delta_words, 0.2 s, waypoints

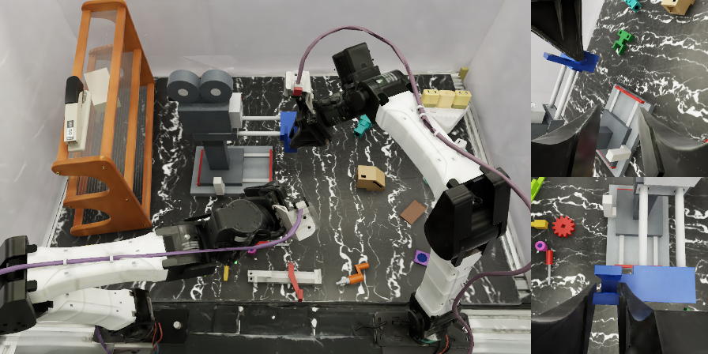R 34 683 513, -85 52 3, 2 -2 100, 20. L 1 691 383, 62 29 73, 38 70 -60, 34. Camera 921, -3 85 52, 100 4 0

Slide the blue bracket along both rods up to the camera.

R left 23 up 5 near 2 ccw 3 tipleft 3 close 20 L tipaway 0 open 1
